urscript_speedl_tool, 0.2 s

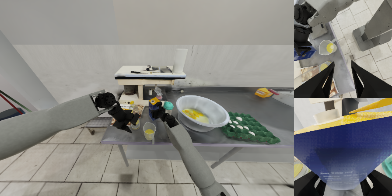R 67 510 546, -43 26 86, 89 0 45, 66. L -83 399 280, 47 88 -4, -39 16 -91, 44. Base. Camera 644, 0 57 82, 100 0 0

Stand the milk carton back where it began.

speedl(in_tool([0.002, -0.020, 0.099, 0.02, -0.01, 0.01]), a=5) # right
rq_move(184) # right
speedl(in_tool([0.000, 0.000, 0.000, 0.00, 0.00, 0.00]), a=5) # left
rq_move(126) # left
set_base([0.000, 0.000, 0.00])
